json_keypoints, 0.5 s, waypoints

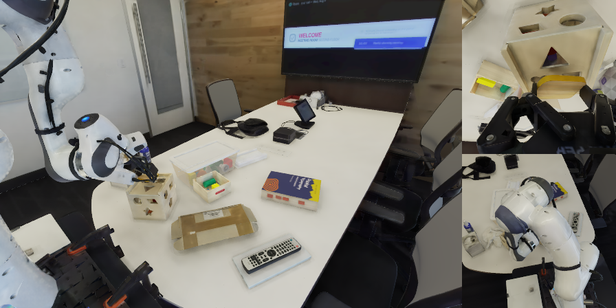R 451 252 172, 48 19 -85, -37 93 -1, 68. Camera 81 -495 648, 68 57 -45, 63 -78 -3
{"arm": {"points": [393.0, 230.0, 274.8, 467.6, 211.3, 172.5, 434.9, 293.3, 171.9]}}

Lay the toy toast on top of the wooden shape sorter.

{"arm": {"points": [389.7, 228.1, 276.0, 456.4, 227.7, 173.3, 438.4, 272.8, 172.9]}}
